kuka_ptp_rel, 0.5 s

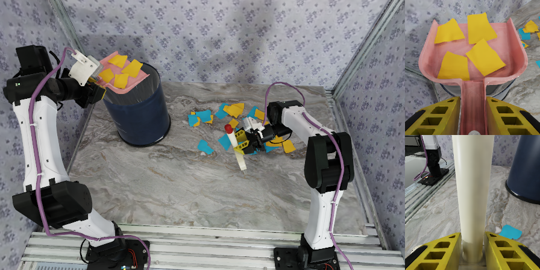R joints 12 122 95 -76 -71 -103, 335 -72 154, -26 91 -32, 96 27 -2, 23. L joints 20 93 112 -67 33 48, 400 363 352, 72 -29 -63, -53 -82 -22, 25. Camera -105 16 884, 55 3 -84, 5 -100 -1

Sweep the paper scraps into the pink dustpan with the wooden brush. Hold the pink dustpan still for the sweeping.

R: PTP_REL {A1 -1.40, A2 4.59, A3 6.64, A4 12.24, A5 -1.20, A6 14.87}
R: GRIP(0.0)
L: PTP_REL {A1 -4.09, A2 0.84, A3 1.61, A4 1.31, A5 -10.31, A6 6.09}
L: GRIP(0.0)
